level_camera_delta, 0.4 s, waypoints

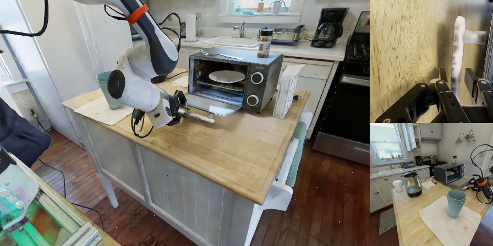R -15 370 668, 49 61 63, 36 -79 49, 30. Camera 404, -2 53 85, 100 4 0

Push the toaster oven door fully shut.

R500500502501500502499
